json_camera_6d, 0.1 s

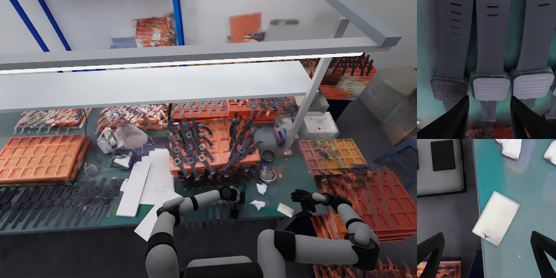R 458 357 1089, -48 54 69, 2 -78 62, 89. L 151 342 1196, 6 33 94, -99 -11 10, 43. Camera 1179, -1 -63 -78
{"right": {"position": [0.458, 0.357, 1.089], "rotation": [-0.875, -0.318, -0.366, 0.023, -0.781, 0.624], "gripper": 0.089}, "left": {"position": [0.151, 0.342, 1.196], "rotation": [-0.133, 0.937, -0.322, -0.989, -0.108, 0.097], "gripper": 0.043}}

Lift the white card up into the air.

{"right": {"position": [0.458, 0.357, 1.089], "rotation": [-0.875, -0.317, -0.365, 0.023, -0.782, 0.623], "gripper": 0.089}, "left": {"position": [0.148, 0.335, 1.183], "rotation": [-0.131, 0.938, -0.320, -0.989, -0.103, 0.103], "gripper": 0.044}}
